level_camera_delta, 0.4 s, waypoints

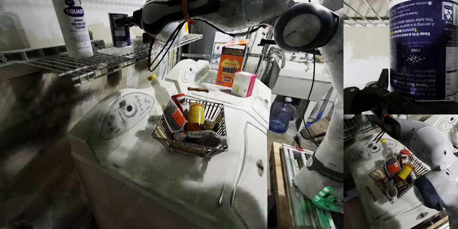R -233 61 849, -85 30 44, -45 1 -89, 85. Camera 456, 2 52 85, 100 -5 0

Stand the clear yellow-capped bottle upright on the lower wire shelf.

R587487446494498490500
